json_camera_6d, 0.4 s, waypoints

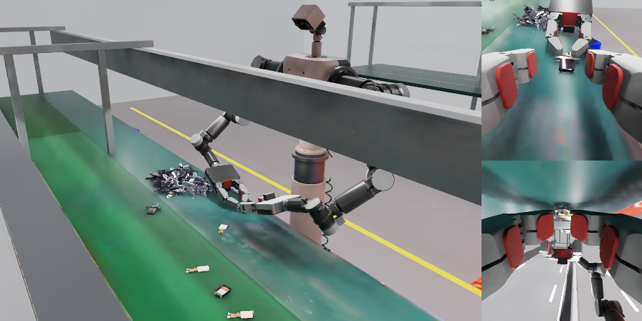R -2 198 1893, 43 60 -68, 90 -17 41, 16. L 45 183 1778, -48 8 87, 86 -16 49, 76. Base. Camera 855, 0 -94 -34
{"right": {"position": [-0.002, 0.198, 1.893], "rotation": [-0.133, 0.786, 0.604, 0.895, -0.166, 0.413], "gripper": 0.016}, "left": {"position": [0.045, 0.183, 1.778], "rotation": [-0.177, -0.984, -0.009, 0.856, -0.158, 0.491], "gripper": 0.076}, "base": [0.000, 0.000, 0.000]}

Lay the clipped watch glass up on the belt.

{"right": {"position": [-0.001, 0.178, 1.885], "rotation": [-0.134, 0.786, 0.604, 0.895, -0.166, 0.414], "gripper": 0.015}, "left": {"position": [0.046, 0.177, 1.777], "rotation": [-0.177, -0.984, -0.009, 0.858, -0.159, 0.489], "gripper": 0.075}, "base": [0.000, 0.000, 0.000]}
